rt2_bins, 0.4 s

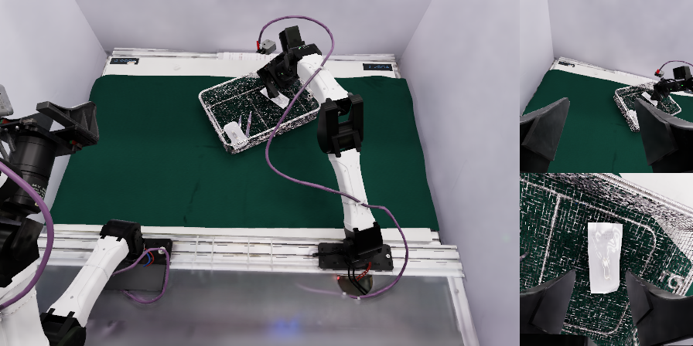R 558 -86 57, 40 41 -82, 74 -67 2, 65. L 155 309 429, 100 6 4, 4 -97 25, 86. Camera -185 -47 869, 45 1 -89, 3 -100 0

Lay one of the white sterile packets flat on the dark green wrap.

0 128 128 128 128 128 128 62 128 128 128 128 128 128 0
